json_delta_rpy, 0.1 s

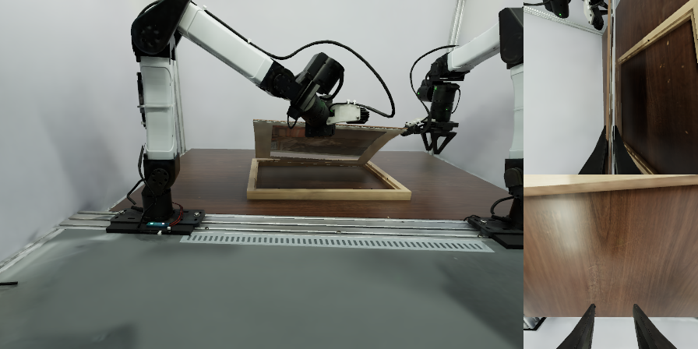R 343 -365 104, 0 0 -100, 100 1 0, 48. L 200 -4 191, 79 -45 -41, -45 4 -89, 8. Camera -560 130 303, 95 6 -31, 6 -100 0

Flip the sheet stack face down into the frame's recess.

{"left": {"position": {"x": 0.1, "y": -0.1, "z": 0.3}, "grip": 0.00}}
